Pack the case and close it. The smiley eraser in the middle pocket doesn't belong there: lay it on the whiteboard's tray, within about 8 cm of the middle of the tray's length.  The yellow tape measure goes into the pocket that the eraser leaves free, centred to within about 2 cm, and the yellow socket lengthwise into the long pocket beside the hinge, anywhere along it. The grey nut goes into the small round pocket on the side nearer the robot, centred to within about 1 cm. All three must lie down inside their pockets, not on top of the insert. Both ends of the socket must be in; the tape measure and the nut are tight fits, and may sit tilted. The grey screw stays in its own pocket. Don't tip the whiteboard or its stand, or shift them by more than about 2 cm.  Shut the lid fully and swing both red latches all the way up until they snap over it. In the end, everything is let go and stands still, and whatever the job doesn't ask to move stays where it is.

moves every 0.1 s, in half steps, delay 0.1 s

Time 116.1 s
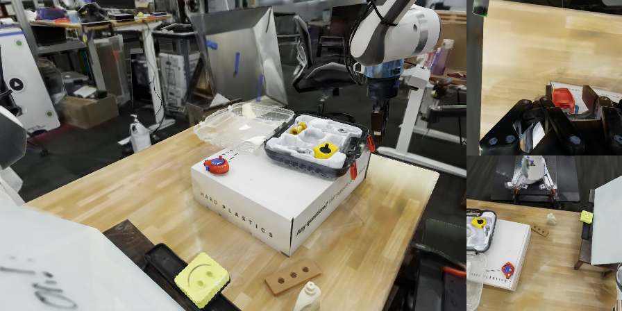C529 R599596440512599492445500416042e601461349

R489508511505500506500
R495506506
R498506504
R500504503
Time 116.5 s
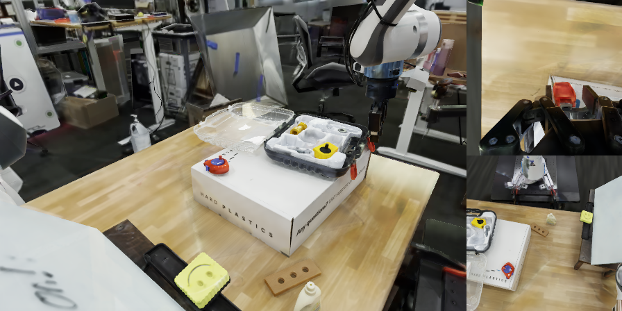C529 R598597441509599494445500416042e601461349

hold
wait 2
R500512500501500502500
R500520500502502503500
R502522499
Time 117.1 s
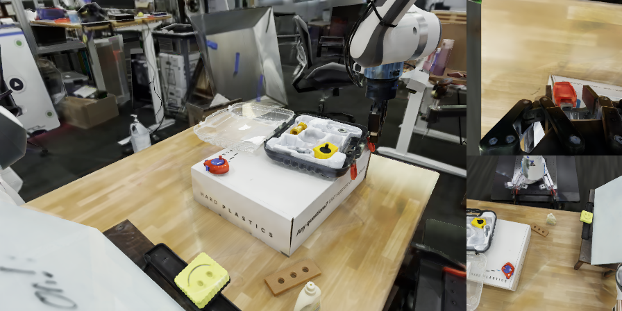C529 R597598441508600495445500416042e601461350

R503522498501500504500
R503520498
R503518500
R503514500
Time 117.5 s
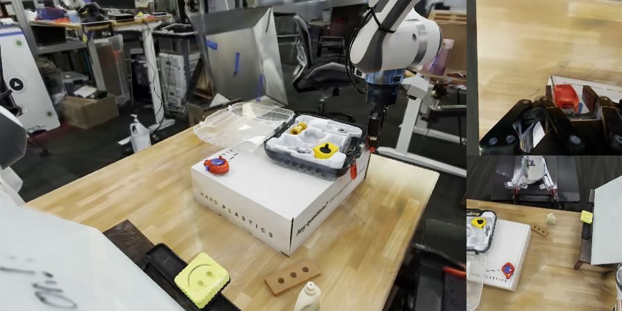C529 R598601441506600495445499416042e600462351

R500514500
R500516500
R499512498
R500508500
